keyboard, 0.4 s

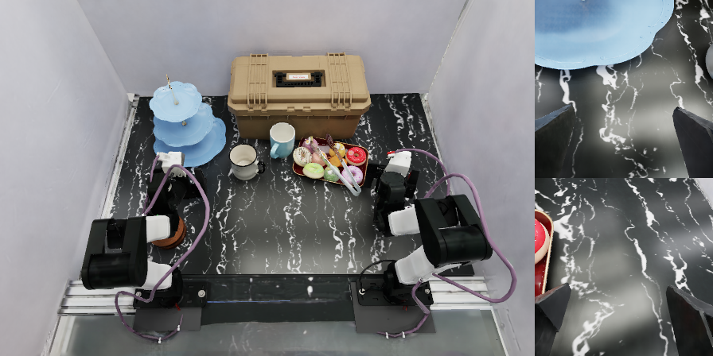R 364 889 530, 36 29 89, 93 -15 -33, 90. L -268 886 527, 15 35 92, 99 -10 -12, 91. Camera 947, -2 86 51, 100 3 0

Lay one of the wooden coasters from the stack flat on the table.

R> a24 r41 s6 k6 q10 j3 x12 L> a27 r14 s39 k12 q4 j2 x22
